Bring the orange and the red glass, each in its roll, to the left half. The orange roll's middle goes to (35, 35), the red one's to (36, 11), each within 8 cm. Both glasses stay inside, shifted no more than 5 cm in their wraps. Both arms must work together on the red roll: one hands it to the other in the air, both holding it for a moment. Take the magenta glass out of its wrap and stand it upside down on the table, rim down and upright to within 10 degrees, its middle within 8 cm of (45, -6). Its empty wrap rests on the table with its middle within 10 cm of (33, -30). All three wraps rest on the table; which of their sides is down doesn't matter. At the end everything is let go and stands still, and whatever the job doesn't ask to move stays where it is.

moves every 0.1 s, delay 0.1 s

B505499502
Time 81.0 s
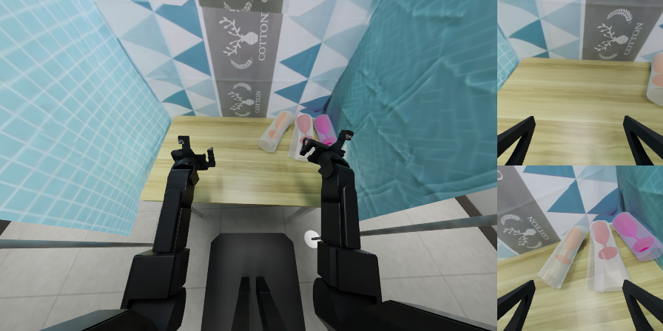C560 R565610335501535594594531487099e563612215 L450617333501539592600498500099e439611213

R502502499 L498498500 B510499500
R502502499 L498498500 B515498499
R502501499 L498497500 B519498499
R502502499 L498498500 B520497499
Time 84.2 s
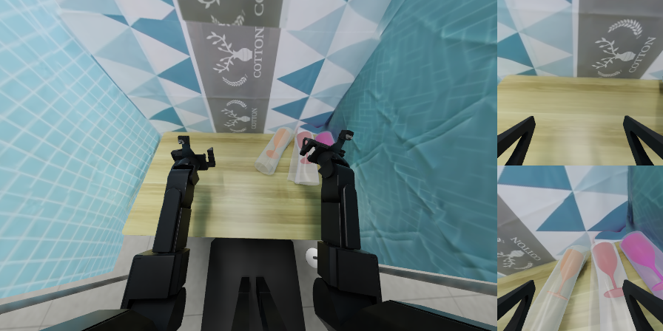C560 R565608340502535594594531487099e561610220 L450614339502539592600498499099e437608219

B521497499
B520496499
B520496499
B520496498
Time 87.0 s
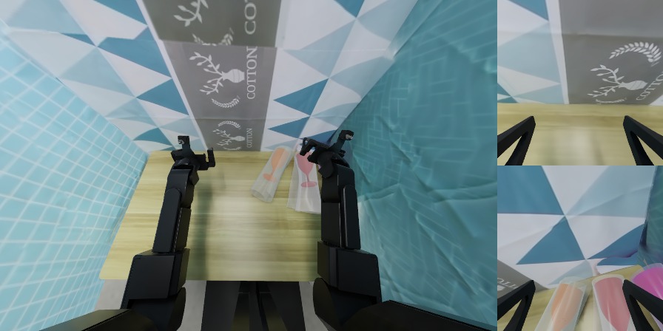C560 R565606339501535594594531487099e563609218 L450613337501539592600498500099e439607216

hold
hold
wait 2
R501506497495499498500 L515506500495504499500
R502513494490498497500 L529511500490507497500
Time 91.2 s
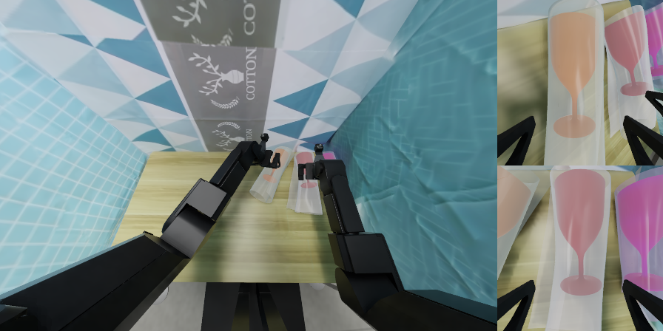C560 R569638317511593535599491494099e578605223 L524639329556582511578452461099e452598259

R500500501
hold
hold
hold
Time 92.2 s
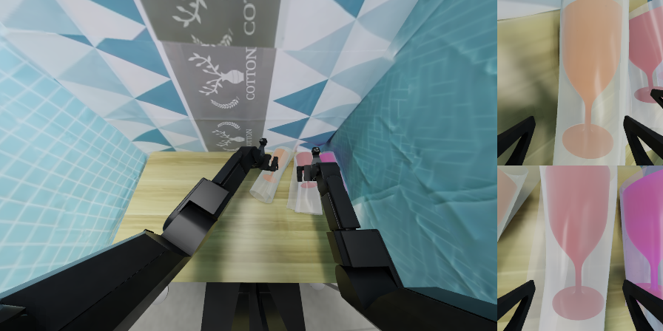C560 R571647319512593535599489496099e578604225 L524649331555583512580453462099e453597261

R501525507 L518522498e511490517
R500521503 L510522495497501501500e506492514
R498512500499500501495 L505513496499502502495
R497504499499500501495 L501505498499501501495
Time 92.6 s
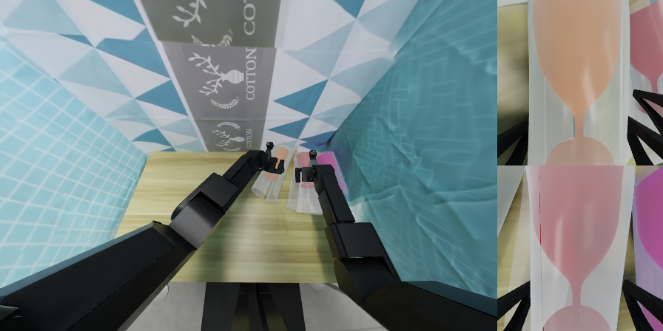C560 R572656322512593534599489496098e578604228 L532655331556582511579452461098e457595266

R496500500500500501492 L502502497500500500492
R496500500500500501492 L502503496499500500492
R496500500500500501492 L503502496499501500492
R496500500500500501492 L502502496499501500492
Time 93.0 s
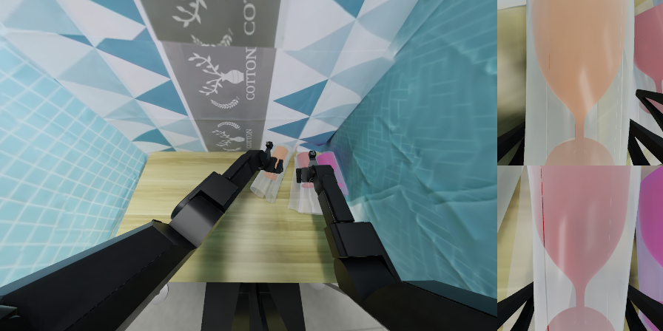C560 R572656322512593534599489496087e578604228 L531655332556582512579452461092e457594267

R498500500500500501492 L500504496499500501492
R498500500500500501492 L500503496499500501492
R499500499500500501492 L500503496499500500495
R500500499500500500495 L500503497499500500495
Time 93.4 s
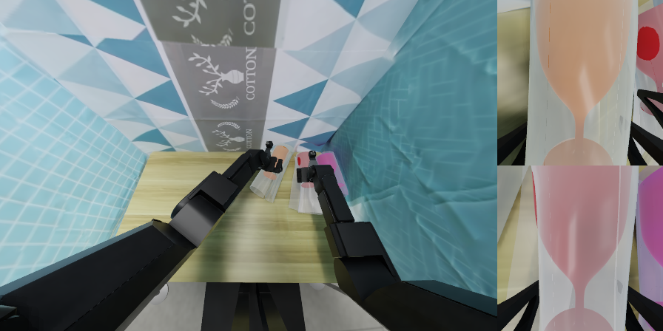C560 R572656322511593534599489496082e578604228 L531655332555583512579453461088e457594267

R500500499500500500495 L500503496499500500506
R497485498500500500506 L493490494
R495470497 L487478492
R494457501 L488464495
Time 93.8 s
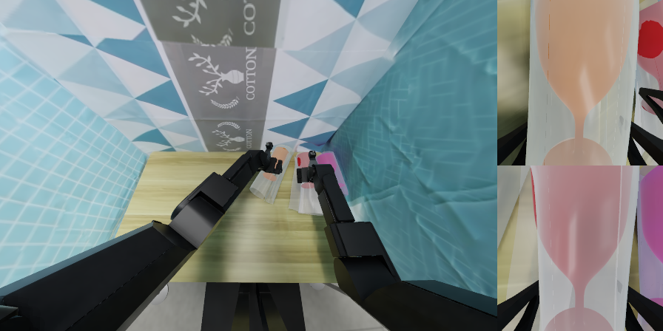C560 R571655321511594531599490496082e578604228 L530655329554584508580452463088e457595266

R493454502504499500500 L485454505505500498500
R496470502504499500500 L495461511506500497500
R498485502503500499500 L503473512506500496500e493497504
R499496499 L504486507504500498500e496497505
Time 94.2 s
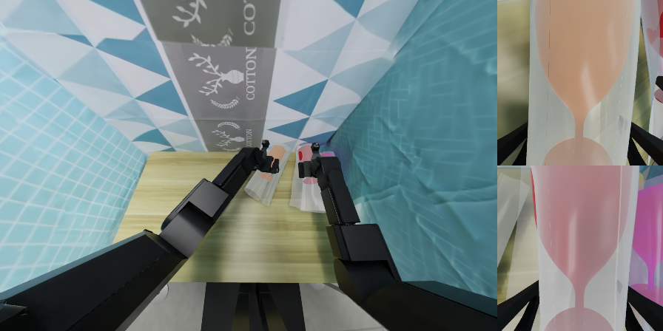C560 R569643321510594533599490497082e578604228 L525647326554584508580453463087e451598261

R499496500 L502487507504501499500
R500496500 L502486508503500498500
R500496500 L502486508503500498500
R499496500 L502489507503500499500
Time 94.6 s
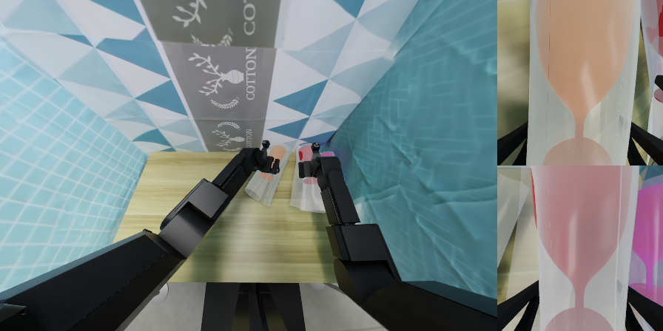C560 R569642321511594533599490496082e578604228 L525646326554584509580453462087e451598261

R500498499 L500492506
L500494505
L499497503
hold
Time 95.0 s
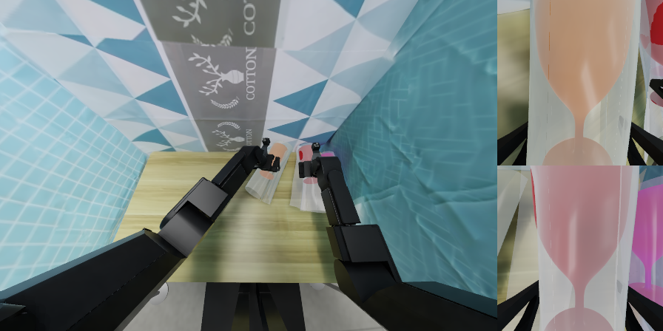C560 R569642321511594534599489496082e578604227 L525644328554583510579453461087e450597261

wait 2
R493498499500499503500 L485499498500498502500
R486498498500499505500 L470500496501496505500
R482498497500499507500 L461501494501496507500
R486499498500500505500 L475505491499497504500
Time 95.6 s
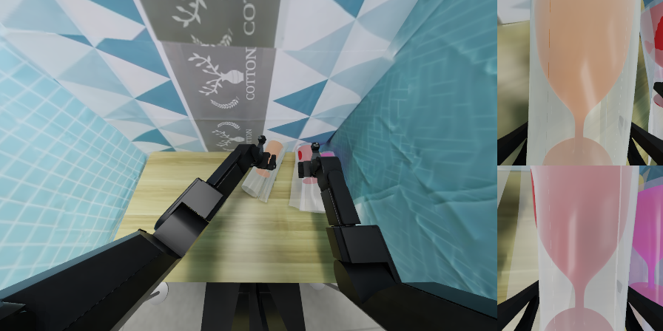C560 R566641320506594534600494497082e577605227 L516643328549586514584458465087e446598260

R487498499500500505500 L478503492500497503500
R484498498500499506500 L471502492500496505500
R481497498500499508500 L466501490500496506500
R487498498500499505500 L472504493500497504500
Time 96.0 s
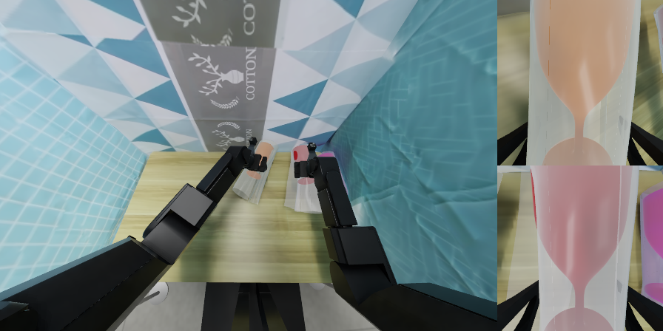C560 R561641320500594534600500498082e575605227 L507643327544588517587462468087e440599256

R488498498500500504500 L475503494500497504500
R485498497500499506500 L471502492500496505500
R480498497500499508500e496500498 L466502490500495506500
R488498498500500505500 L472504492499496505500
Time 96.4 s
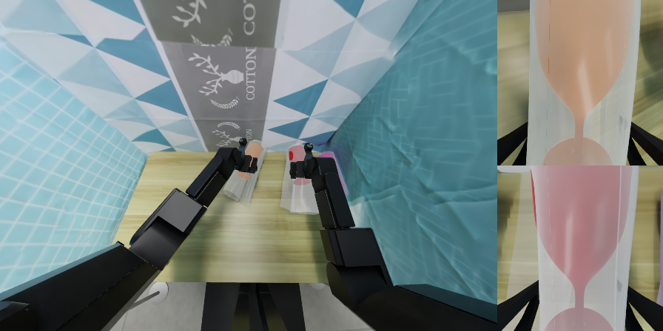C560 R556640319493594533600507500082e573606226 L496643326537591520591469472087e433599252

R489497499500499504500 L474504493499497504500
R485498498500499506500 L471502492500496505500
R480498497500499507500 L464503490500495506500
R485499497500499505500 L472505491499497505500e481496491
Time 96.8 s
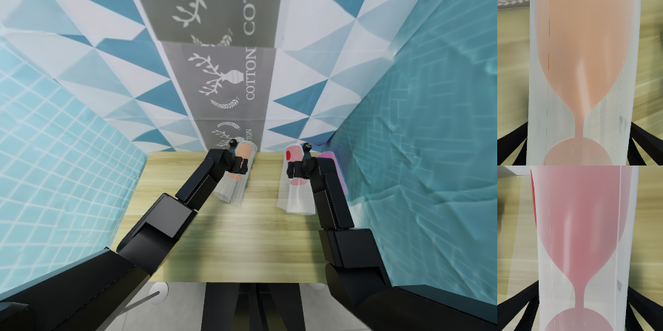C560 R551639318487593533599514500082e572606225 L484643325530593522594475477087e427598249

R486498498500499505500e501499500 L473504492500497505500e482495493
R485497498500499506500e502499501 L472502492500497505500
R482497497500498506500 L465502490500496506500
R491498498500500504500 L475505491499497504500
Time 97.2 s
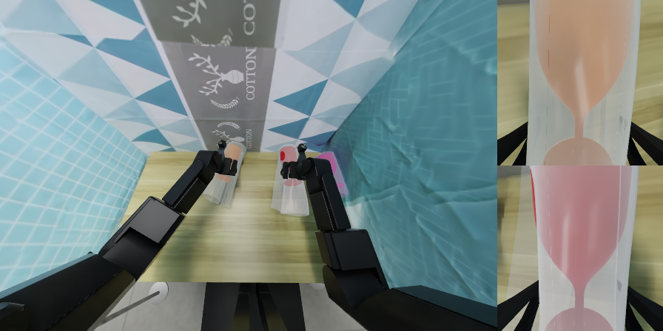C560 R544638317479592533598522502082e571606225 L472643323521595525597483482087e420596246

R489498498500500504500 L475504492499497504500
R483497498500499506500 L470502492500495505500
R479497498500499508500e500499501 L461503490500494507500
R487498498500499505500e506498502 L471505491499496505500e483493492
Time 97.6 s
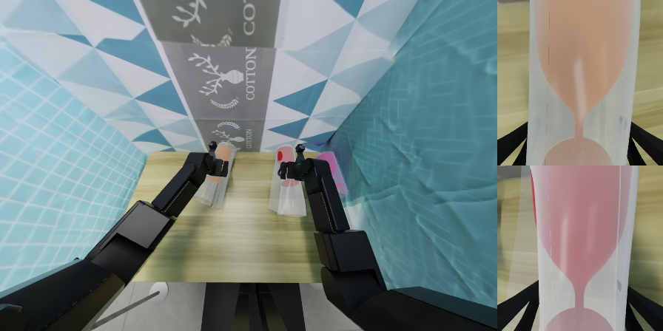C560 R540638316473591533596528501082e569606224 L461643322514595526599489488087e414594243

R488498497500498503500 L474504492499497505500e484492494
R490498498500499505500 L472503491499497506500
R485498498499499507500 L464502491500496506500
R490499499499500504500 L476505490499497504500
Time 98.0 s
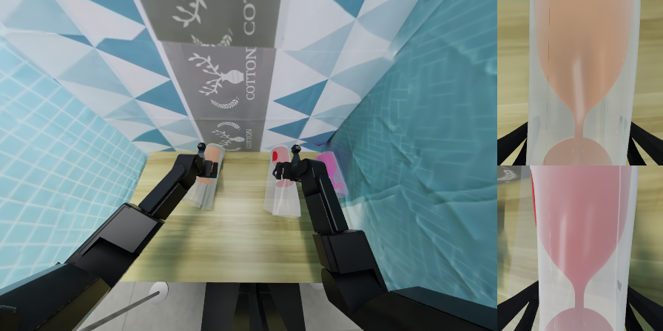C560 R535637315466589532594534504082e570606225 L449643320505596527600496493087e408591240

R486498499500500505500e503499502 L474504491499497505500
R483498498500499507500e505499502 L470503492500496506500
R483498496500497505500 L461503490500495507500
R493499498500500503500 L470504491499496505500
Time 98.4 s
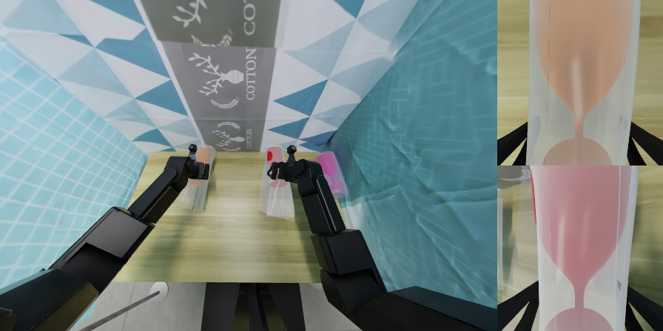C560 R528636315459586531591542504082e569606225 L438644319497596528600503498087e403589238

R490498498500500504500 L473504492499496505500
R485497497499499506500e503499502 L469504492499495505500
R480496498499499508500e502499503 L461506489499495506500
R488498499501498504500 L468505491499496505500
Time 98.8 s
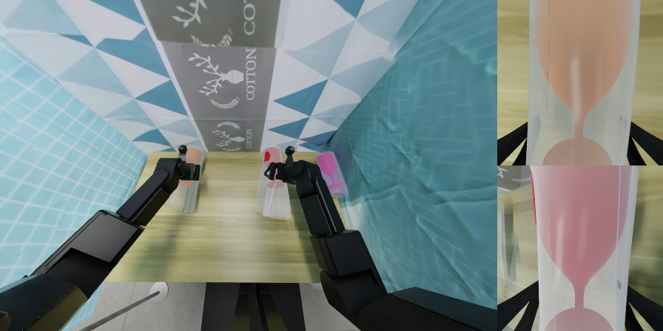C560 R523636313453583530587548504082e569606224 L427643318490595529600509503087e399587235

R491498500501499504500 L470505490498495505500
R487498498500499505500 L467507490498495506500
R484498497499499506500 L459508488498494508500
R487499497499499505500e502499503 L467507489498495506500
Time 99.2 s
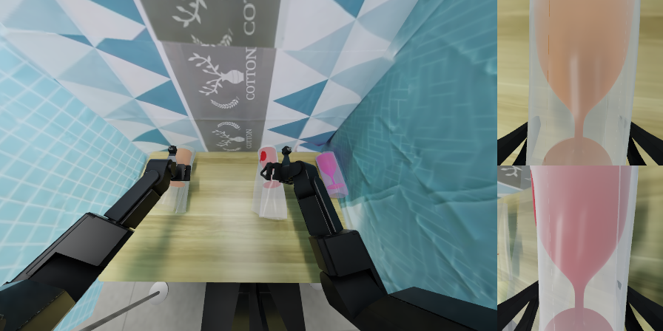C560 R519634313447579530584554506082e569606225 L413643316480594529598518509087e395584232

R486500498499500505500e503499503 L469506490498495505500
R485500497499498505500 L466507490499495506500
R486499498499499506500 L456507488499494507500
R490501499499499504500 L466507487497495506500
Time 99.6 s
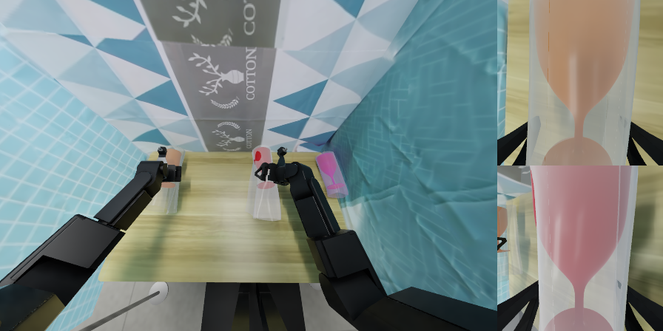C560 R513633312441575530580559507082e568607225 L404643316474592530596523514087e392582231

R487501498499499505500 L470513489497496504500
R482501497498499507500 L470519491498497503500
R480503496498499507500e497500502 L463522488497496504500
R488505497498500504500e502499502 L465527487497496503500
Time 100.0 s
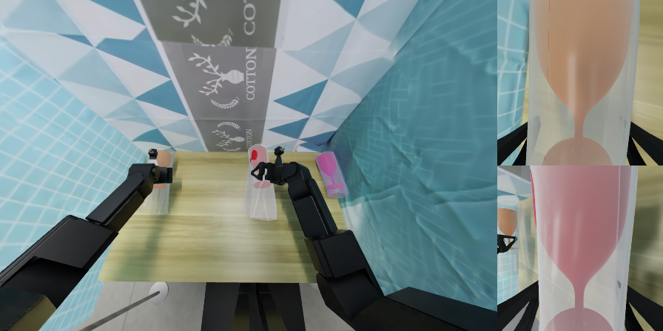C560 R508631312435570530575566508082e566607225 L393646315468590529594528517087e390580229

R497507496 L469532487497497501500
R503506499 L480531487496498501500
R503505500 L489523489496497501500
R502505500 L494517490497498500514
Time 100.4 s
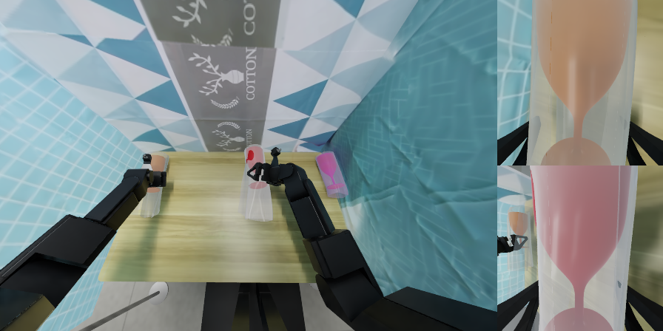C560 R505631311433569529573567509082e566607225 L383652314465589529593530519087e390579230

R502505500 L498516488496499500513
R502504500 L502514488496499500508
R501502500 L503511491497500499500
L504511491497500499500
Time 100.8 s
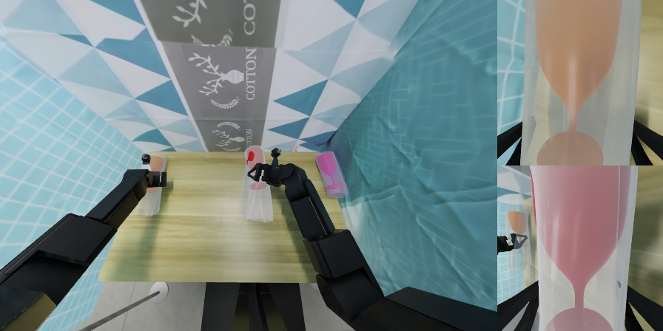C560 R505632311434569528574567508082e566607225 L381653314464589529593531520098e390579230

L502510491
L508495488
L512480486
L515470492
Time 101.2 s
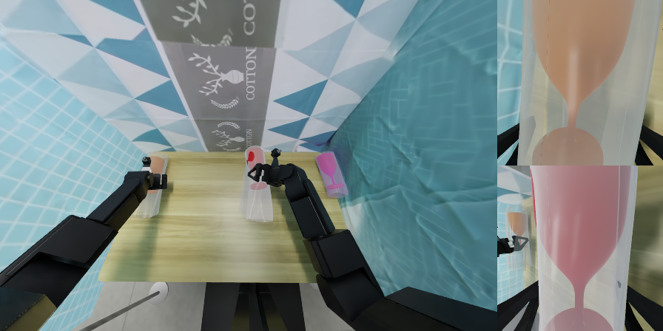C560 R505633311434569528574567508082e567607225 L384655309465591524593531520098e390579229

Re506499503 L507472502503502501500
Re506498503 L501474503503501501500
L503477499
R499497502 L503478498
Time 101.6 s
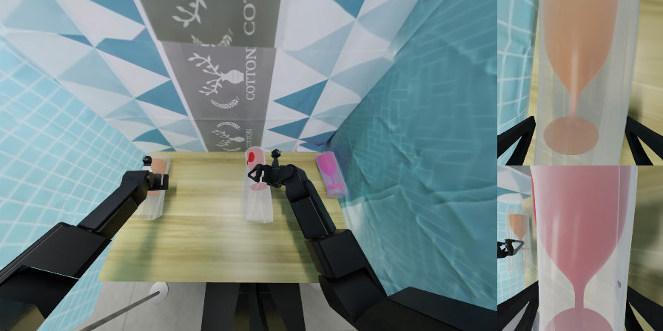C560 R506633310434569528573567507082e568607225 L388648307466591524594529519098e388578225

R499497502 L502480501
R500497502 L500482501
R499497501 L500485500
R499498501 L499486500
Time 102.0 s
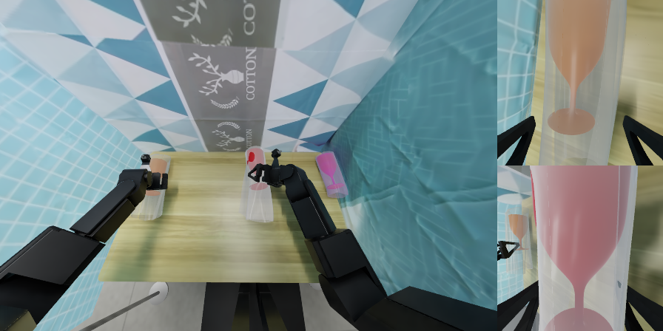C560 R506633311434570528574567507082e568607226 L390643306467591524594529519098e387577224

L499486500
L499485501
L498486501
L497489502
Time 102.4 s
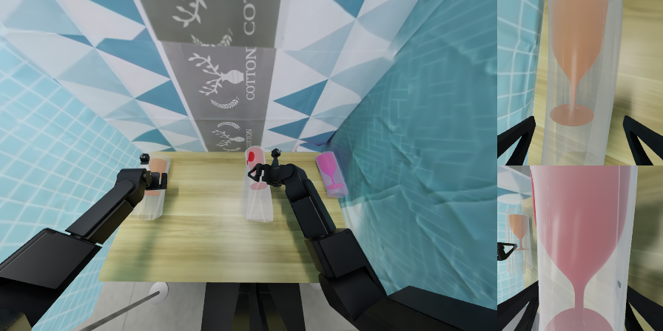C560 R506633311434569528574567507082e568606226 L391640305467591524594529519098e386576223

L496492502
L496493501
L496494501
L497495501
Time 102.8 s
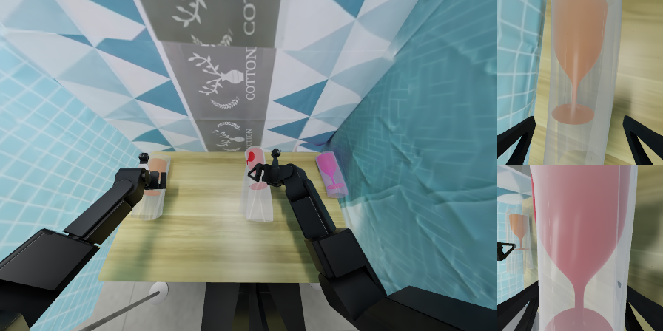C560 R506633311434569528574567507082e568606226 L391639305467591525594529519098e386575223

L499497501
L500498501
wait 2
L515497504501501493500
L530497506501502485500
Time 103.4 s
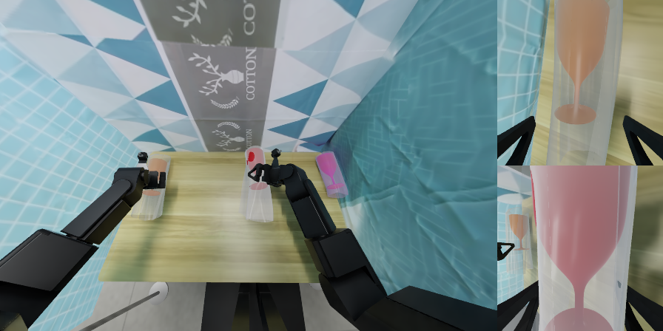C560 R506633311434569528574567507082e568606226 L391638306467591526594529519098e385575222

L526497506501502488500
L525496507501502489500
L538498508500503483500
L530498508501502487500
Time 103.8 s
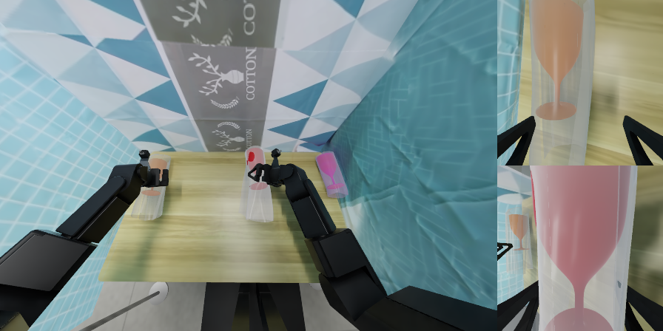C560 R506633311434569528574567507082e568606226 L400637307484595526598512517098e386576222

L529496511502501487500
L535495512501502483500
L529495511502502488500
L529495511502501488500
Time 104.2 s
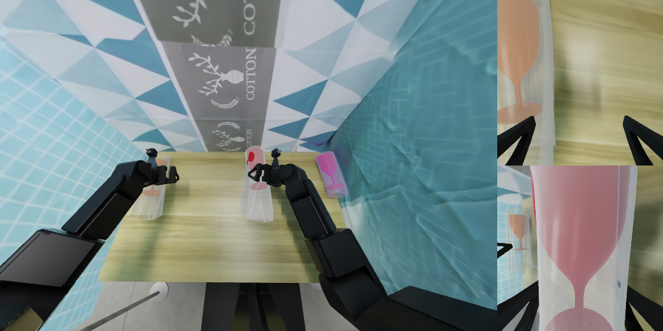C560 R506633311434569528574567507082e568606226 L411637309503597526599493514098e389579223

L535495511501502483500
L528496511501502487500
L527497510501501488500
L534496510500502484500
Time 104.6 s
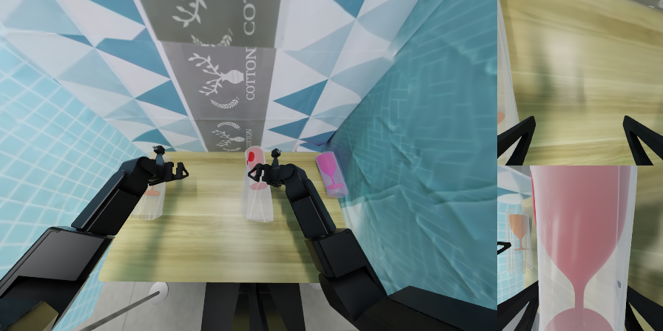C560 R506633311434569528574567507082e568606226 L423634311523594527596473511098e392582224

L527498510501501488500e508506509
L526498510501500487500e508506509
L533499508499502484500
L522500509500501489500
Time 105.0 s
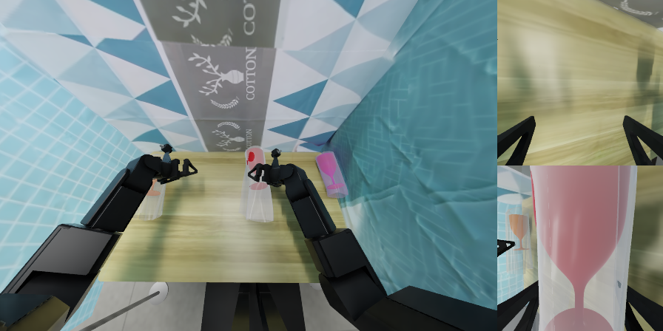C560 R506633311434569528574567507082e568606226 L434633314540588526590457509098e395584226

L528499510500501487500
L533497509499502483500
L525498510500501488500
L526499510500500488500
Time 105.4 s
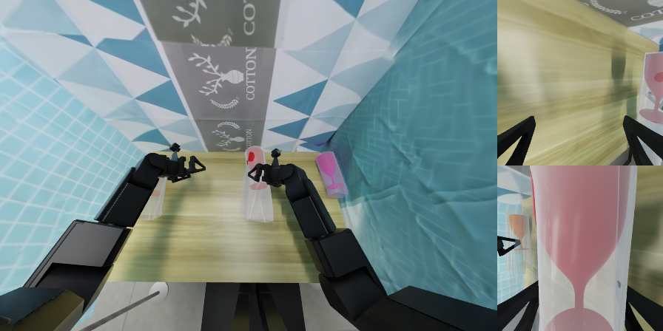C560 R506633311434569528574567507082e568606226 L445632316556579525580441506098e399588228

L532497510500501483500
L526498510500501487500e511506511
L527499509499501488500e511506512
L532498508499502485500
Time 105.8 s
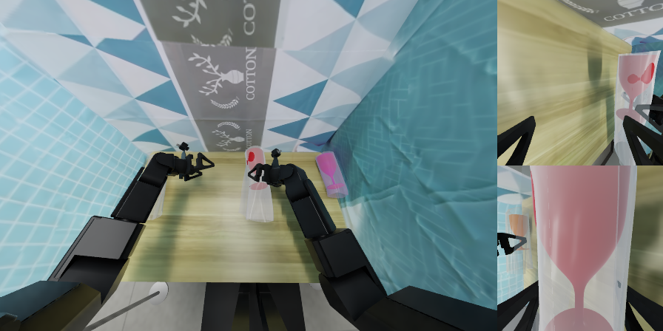C560 R506633311434569528574567507082e568606226 L455630318571567523568427504098e405592230

L524500508500501489500
L531500508499501486500
L534497509499502483500
L526500510499501488500
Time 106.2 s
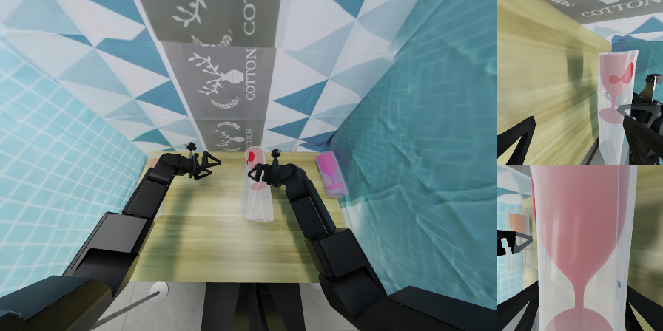C560 R506633311434569528574567507082e568606226 L465629320582553522554416502098e409594233

L526499509499501488500
L526498508500501487500e513503513
L525499509499501488500e512503515
L519501504499502494500
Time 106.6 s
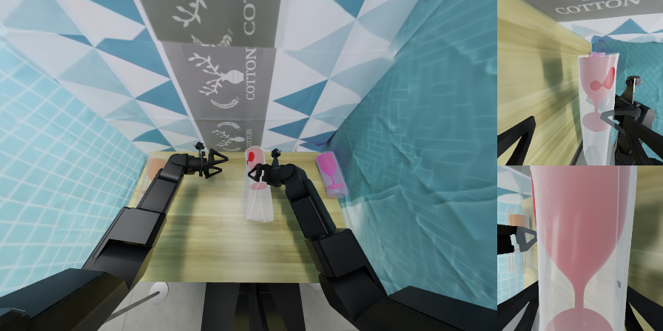C560 R506633311434569528574567507082e568606226 L474628323590538520538408501098e415596236

L517500505499501494500
L516499505499501493500
L518499506499501492500
L517498505500501494500
